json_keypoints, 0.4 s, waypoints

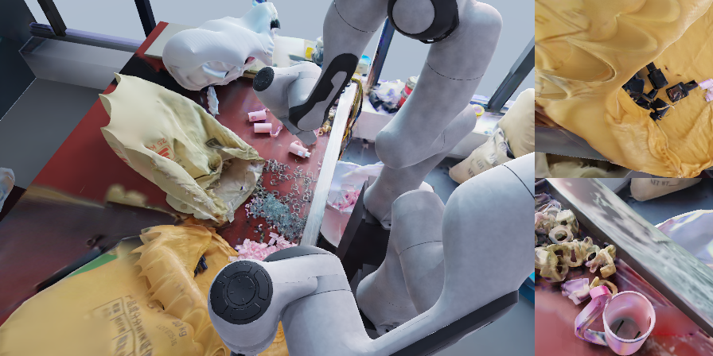R 296 -320 97, -39 -28 -88, -60 80 0, 11. L 298 361 312, 0 -1 -100, 2 -100 1, 78. Camera 248 471 1002, 11 -53 -84, -98 -20 0
{"right": {"points": [342.6, -286.3, 201.6, 305.1, -332.9, 96.5, 286.6, -307.9, 96.6]}, "left": {"points": [298.7, 361.7, 431.9, 299.3, 311.8, 312.3, 297.7, 409.8, 311.5]}}

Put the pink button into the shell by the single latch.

{"right": {"points": [337.1, -284.1, 206.4, 298.6, -329.4, 101.3, 283.0, -308.4, 101.2]}, "left": {"points": [298.8, 362.2, 432.3, 299.0, 312.4, 312.6, 298.1, 410.4, 312.0]}}
